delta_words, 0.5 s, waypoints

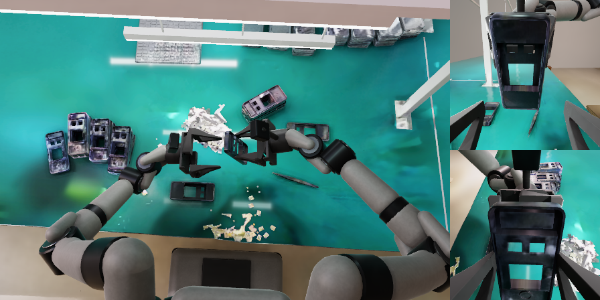R 40 961 317, -91 42 1, 1 -1 100, 54. L -14 1005 315, 97 -22 -4, -4 1 -100, 75. Camera 1169, 1 95 31, 100 -1 0

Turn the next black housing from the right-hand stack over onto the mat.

R left 3 up 10 near 2 cw 2 tipleft 4 close 7 L right 5 up 5 away 3 tipright 5 open 1
